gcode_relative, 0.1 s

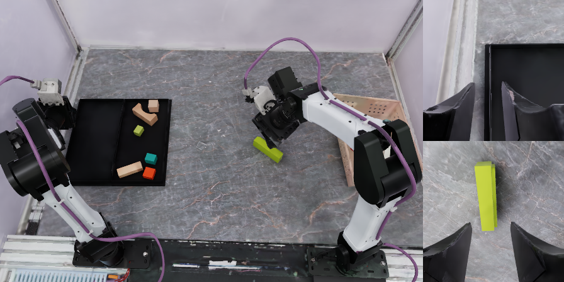R 329 -126 81, 22 28 -94, 74 -67 -2, 45. L 415 503 76, 92 3 -38, 3 -100 0, 28. Camera -184 24 955, 50 3 -87, 4 -100 -1

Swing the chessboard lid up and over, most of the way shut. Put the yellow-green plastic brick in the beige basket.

T1 G91 G1 X0.2 Y2.1 Z-2.3 A0.0 B0.3 C0.5 S45.6
T2 G91 G1 X1.2 Y0.0 Z-0.1 A-0.1 B-0.2 C-0.2 S28.0
